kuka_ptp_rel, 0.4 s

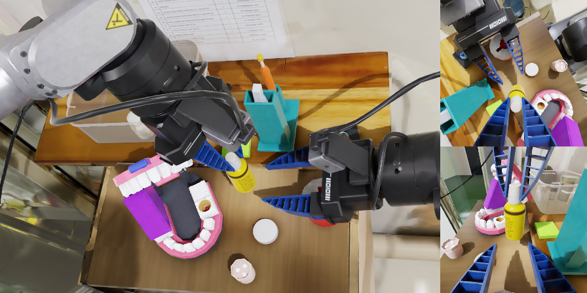R joints -52 -51 50 -67 34 -63 -9, 426 -35 29, 0 96 -26, 100 0 0, 47. L joints -109 41 -88 -59 -51 -81 -14, 432 12 104, -15 -31 -94, -90 44 1, 18. Camera 151 -195 717, 42 31 -85, 14 -95 -28

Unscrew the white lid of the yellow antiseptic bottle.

R: GRIP(47.2)
L: PTP_REL {A1 0.08, A2 -1.87, A3 -4.27, A4 0.33, A5 2.62, A6 3.06, A7 4.01}
L: GRIP(0.0)
